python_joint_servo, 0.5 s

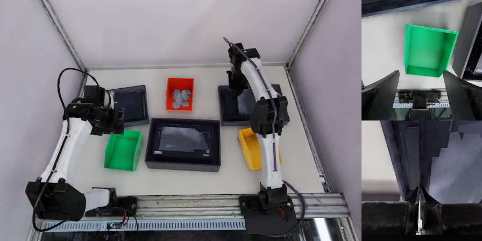R joints 10 138 139 -80 2 12, 467 -223 109, 19 -1 -98, -4 -100 0, 2. L joints -4 72 69 -64 -2 -3, 250 296 180, 40 0 -92, -1 -100 0, 79. Camera -174 -1 953, 52 3 -85, -1 -100 -3
right.servo_j([0.177, 2.414, 2.419, -1.394, 0.043, 0.211])
right.gripper.move(0.002)
left.servo_j([-0.061, 1.255, 1.200, -1.108, -0.038, -0.045])
left.gripper.move(0.079)

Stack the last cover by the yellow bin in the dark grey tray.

right.servo_j([0.375, 2.094, 2.014, -1.312, 0.021, 0.092])
right.gripper.move(0.000)
left.gripper.move(0.080)
